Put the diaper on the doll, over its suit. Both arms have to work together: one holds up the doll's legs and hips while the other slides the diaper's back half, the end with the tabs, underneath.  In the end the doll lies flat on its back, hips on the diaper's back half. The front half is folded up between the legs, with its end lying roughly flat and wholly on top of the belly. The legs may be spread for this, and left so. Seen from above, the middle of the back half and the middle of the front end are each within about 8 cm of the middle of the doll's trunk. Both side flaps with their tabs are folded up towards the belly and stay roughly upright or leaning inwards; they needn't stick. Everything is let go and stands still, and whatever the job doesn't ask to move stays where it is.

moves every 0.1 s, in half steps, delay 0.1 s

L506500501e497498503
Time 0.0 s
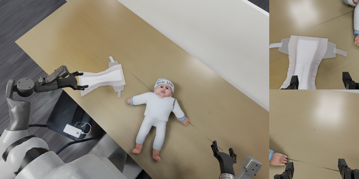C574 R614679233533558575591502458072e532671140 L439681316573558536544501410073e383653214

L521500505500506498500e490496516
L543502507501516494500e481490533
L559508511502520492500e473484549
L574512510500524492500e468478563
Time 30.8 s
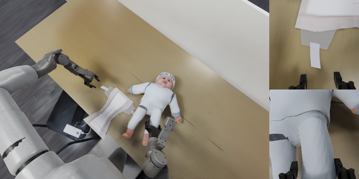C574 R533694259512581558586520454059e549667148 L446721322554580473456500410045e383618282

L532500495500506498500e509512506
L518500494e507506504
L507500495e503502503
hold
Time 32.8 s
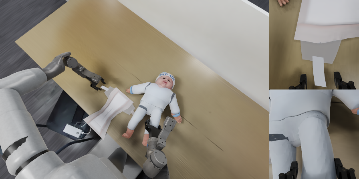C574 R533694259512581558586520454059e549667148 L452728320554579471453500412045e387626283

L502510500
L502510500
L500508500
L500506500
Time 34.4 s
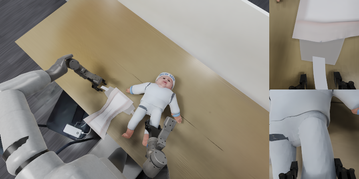C574 R533694259512581558586520454059e549667148 L453733320554579471452500412037e389630283

L498506502500500500485
L498502500
hold
hold
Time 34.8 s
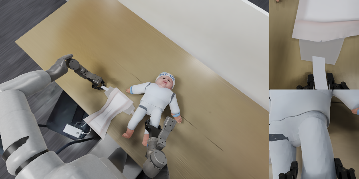C574 R533694259512581558586520454059e549667148 L453733320554579471452500412022e389630283

hold
L498500500500498500478
L498500500500498500478
L498500500500500500481
L500500500500500500481
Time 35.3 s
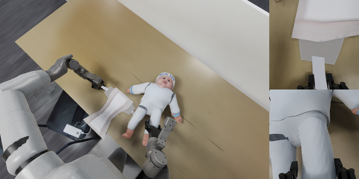C574 R533694259512581558586520454059e549667148 L452733320554579471453500412020e388630283

L500500500500500500481
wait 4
L500494500
L500488498
L508490490
L518496483
L523498478500498500490
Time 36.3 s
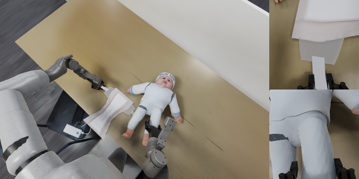C574 R533694259512581558586520454059e549667148 L454732318554579471453500412020e387628283

L523498478
L519498480498498500490
L519500480
L519500480
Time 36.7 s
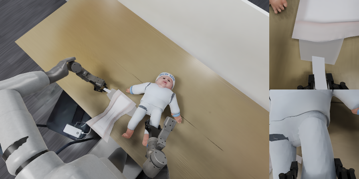C574 R533694259512581558586520454059e549667148 L458732315555579472455500411020e386627282

L522500476500498500490
L521500478
L519500478
L519500480500498500490
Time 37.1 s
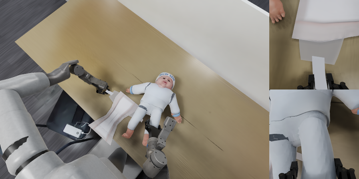C574 R533694259512581558586520454059e549667148 L462731311555579473456500410020e386626282

L521500480
L522500476498498500490
L523500478
L521500480498498500490
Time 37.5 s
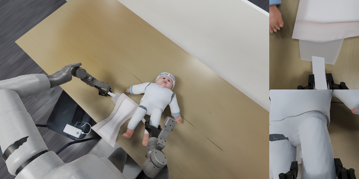C574 R533694259512581558586520454059e549667148 L466732308555579474458500409020e385626282

L523500480500496500490
L523500478
L524500476498498500490
L525500481500496500490
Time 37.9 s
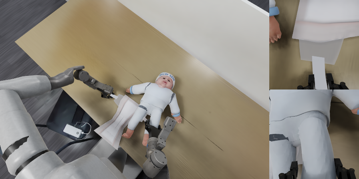C574 R533694259512581558586520454059e549667148 L471732304556579476460500408020e385627282

L522500482
L525498481498498498490
L526500483498496500490
L528500484
